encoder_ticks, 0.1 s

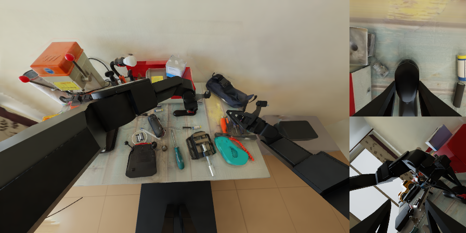R joints -8 42 35 -66 -107 71 29, 467 -226 183, 36 90 23, 66 -8 -75, 49. L joints 54 -1 -77 48 43 -36 -54, 581 -81 53, 2 -28 -96, -100 -8 0, 33. Torso joints 20. Base. Camera 216 25 594, 49 -1 -87, 0 -100 1
1955,2528,2444,1291,827,2851,2383,49,2659,2036,1170,2598,2541,1641,1428,33,20,0,0,2048

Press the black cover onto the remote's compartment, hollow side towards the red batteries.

1955,2528,2444,1291,827,2851,2383,50,2656,2036,1170,2597,2540,1641,1428,28,20,0,0,2048
